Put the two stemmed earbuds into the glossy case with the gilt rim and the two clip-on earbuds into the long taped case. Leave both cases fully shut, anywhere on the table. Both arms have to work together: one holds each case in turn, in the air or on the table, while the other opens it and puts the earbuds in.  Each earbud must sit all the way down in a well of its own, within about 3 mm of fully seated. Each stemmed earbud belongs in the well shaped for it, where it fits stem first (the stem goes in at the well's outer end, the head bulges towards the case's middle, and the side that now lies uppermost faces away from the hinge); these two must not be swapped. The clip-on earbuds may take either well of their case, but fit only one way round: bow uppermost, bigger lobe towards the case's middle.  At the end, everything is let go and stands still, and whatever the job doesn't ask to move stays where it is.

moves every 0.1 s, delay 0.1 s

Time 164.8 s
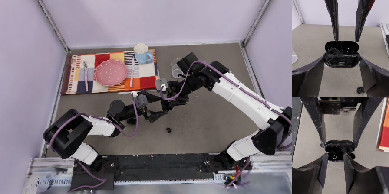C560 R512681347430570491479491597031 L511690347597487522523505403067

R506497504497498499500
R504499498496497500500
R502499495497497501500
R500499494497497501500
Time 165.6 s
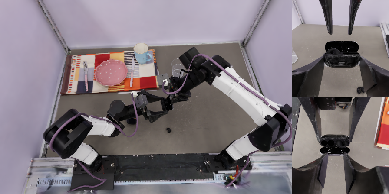C560 R514680349430571490478492597031 L511690347597487522523505403067

R499499497
hold
hold
hold
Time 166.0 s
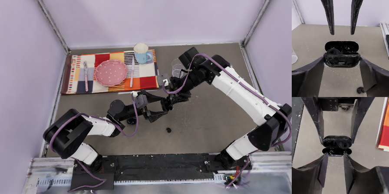C560 R514680348430570488477494597031 L511690347597487522523505403067

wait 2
R499502499501501500505
R498504497501501500505
R497508494
R496511492
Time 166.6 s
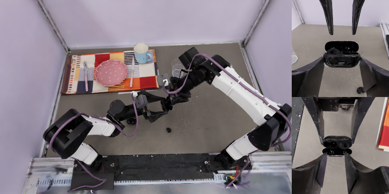C560 R514680348430570488477494597035 L511690347597487522523505403067

R495512490
R495508490
R496503494503502500500
R497503497503502500500
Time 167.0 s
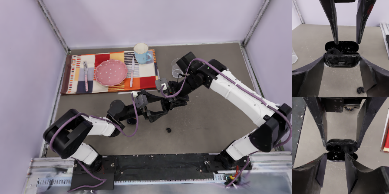C560 R513684346430570486476496597036 L511690347597487522523505403067

R497505498503502500500
R498508499503502499500
R498509498503502499500
R498506499503502499500
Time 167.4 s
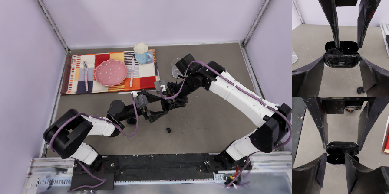C560 R512685345430570485476496597036 L511690347597487522523505403067

R498505499504502499500
R499504499503502499500
R500504499503502499500
R500504499503502499500
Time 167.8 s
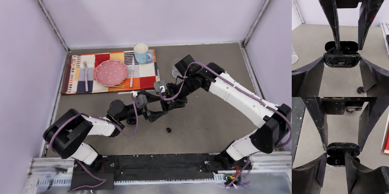C560 R511686345430570486476495597036 L511690347597487522523505403067

R500504499503502499500
R500504499503502499500
R500503500502502499500
R500501502
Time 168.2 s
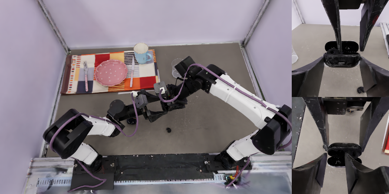C560 R511687344430570487477495597036 L511691347597488522523505403067

R501499503
R501499503
R501499503
R500499502
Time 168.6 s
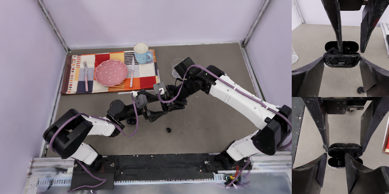C560 R511687344430571488478495597036 L511691348597488523523505403067

R500499502
hold
R500499501501500500485
R500499501501500500485
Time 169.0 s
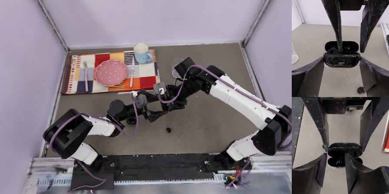C560 R511687345430571489478494597034 L511690348597487523524505403067

R500499500500499500488
R501500497
R501500496
R501500497
R501500497
R501500497
R501500497
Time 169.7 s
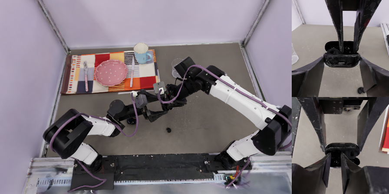C560 R511687346430571490479492597021 L511690348597487523524505403067

R501500497
R501498498
R501497500
R501498501
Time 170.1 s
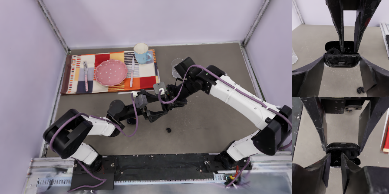C560 R511687345430571489477493597021 L511690347597487522523505403067

R500499502
R498501502
R497502502
R497502502
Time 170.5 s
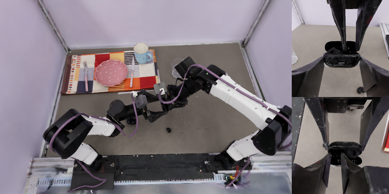C560 R512686344431571488477494597021 L511690347597487522523505403067

R497502502
R497502502
R497502502
R497502502
R497502502
R498502502
R498502501
R499503500
R500503500
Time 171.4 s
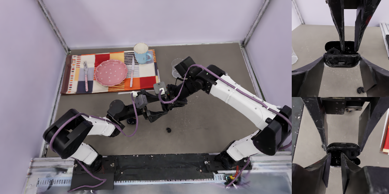C560 R511686345430571489477493597021 L511690347597487522523505403067

R500503500
hold
hold
hold
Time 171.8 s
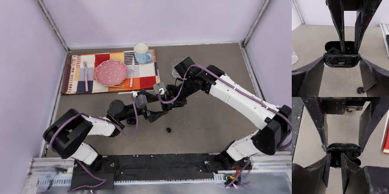C560 R511687345430571488477493597021 L511690347597487522523505403067

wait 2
R501500500500500500511
R501500500500500499511
R501500500500500500508
hold
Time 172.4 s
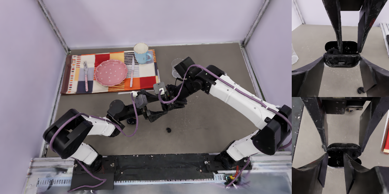C560 R511687345430571488477493597031 L511690347597487522523505403067

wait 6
R502496499
R503493499
R506487500
R508482501
R509479506
R508480510
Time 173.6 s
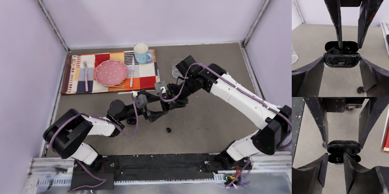C560 R512686345430571488477494597031 L511691348597488523523505403067

R506485509
R504489507
R502492502
R500492500
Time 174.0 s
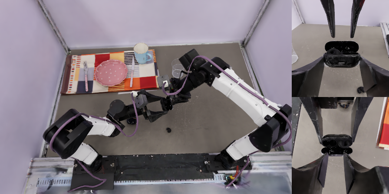C560 R515682349430571489479494597031 L511691348597488523523505403067

R499493499
R499493499
R499493500
R498493500
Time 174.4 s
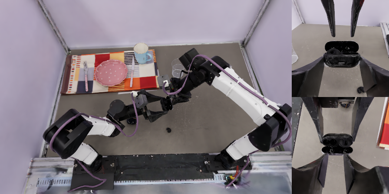C560 R515682349431571488478494597031 L511691348597488523523505403067

R498494500
R499497499
hold
hold
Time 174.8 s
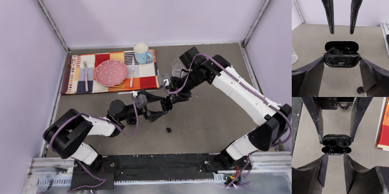C560 R515680349430571488477493597031 L511691347597488523523505403067

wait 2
R507498502500501499500 L497499501500498499490
R514496504 L493499501500496499490
R520506501499497501510 L488499502500493499490
R522516498497493502510 L483500503500491500490
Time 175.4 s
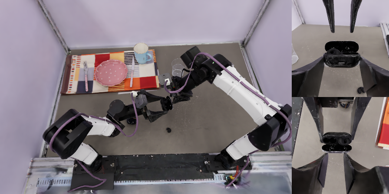C560 R517679350430571489478493597032 L510690347596487523524505403067

R514532489495488504508 L480503505500489500490
R505542481493485505500 L480506507499488501490
R498540480493486506500 L482511509497489503490
R492539483495486508500 L482512510497489503490
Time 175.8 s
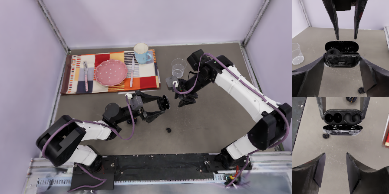C560 R522688348430569479470499596041 L506687346595483528530507405067

R490540487496487510500 L482512511497489504490
R489541487496488510500 L483515510496489504490
R489543487495489511500 L483516510496489504490
R488542487496490512500 L482516509496488504490
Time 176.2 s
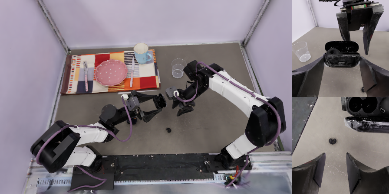C560 R520700343430562466459503591041 L503685347592482534536508407067

R489540487496491512500 L482517509495489504490
R490539487496492512500 L482516509496489504490
R490535489497493512500 L483516510496489504490
R491532489497493511500 L484518510495490505490
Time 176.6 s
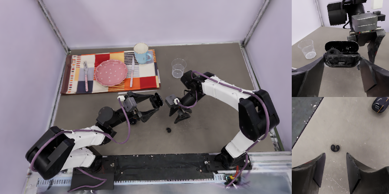C560 R518713340428554457451504587041 L499684348590481540542508410067

R492527490497495510500 L486518509495491505490
R494518492498496508500 L488518508495492505490
R496514491498497507500 L488519507495492505490
R497512492498498506500 L488520507495492505490
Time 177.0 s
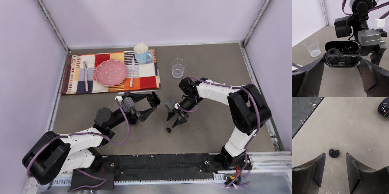C560 R516721338426548452447502585041 L497684349588481545547509412067

R499513490497498505500 L487519507495492504490
R500514489496498504500 L488518507496493504490
R500512490496499503500 L488519507495493504490
R500510490496499503500 L489518507496493504490
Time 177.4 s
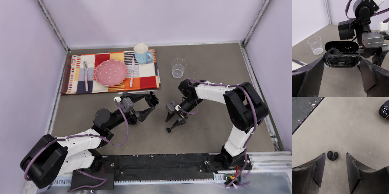C560 R514724338425544451445499583041 L495684349586482548550508414067

R501507491496499502500 L488517506496493504490
R501505491497500501500 L487517507496492504490
R502504491497500500500 L489517507496493505490
R502503491497500500500 L491518507495494505490
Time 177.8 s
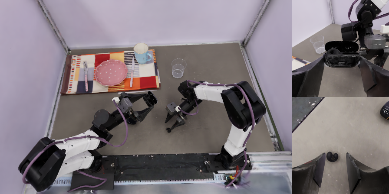C560 R514726337425543450444499583041 L493684350584481551553508416067

R503502492496500500500 L493519506495495505490
R503501492496500500500 L494519506495496504490
R503501493496500500500 L494518505496496504490
R503501493497500499500 L494517505496496504490
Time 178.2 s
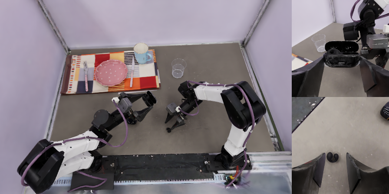C560 R514726337424542450444499583041 L492684350583483553554508416067

R502501495 L495515504496497503490
R502501497 L497511503497498502490
L499507502
L500504501
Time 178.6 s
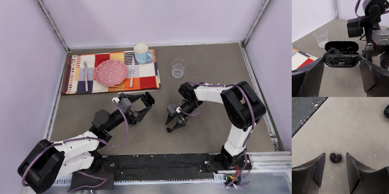C560 R515726335425541449444501583041 L491688351582486555557507418067

hold
L500497499
L500496499
L500496499
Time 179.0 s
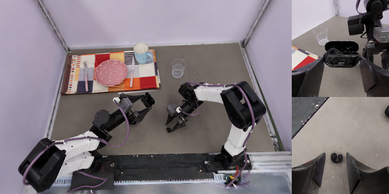C560 R515726335425541449444502583041 L491689352582488556557507418067

L501496499
L501496499
L500496499
L500496499
L500497499
L500497499
L500498499
L500499499
hold
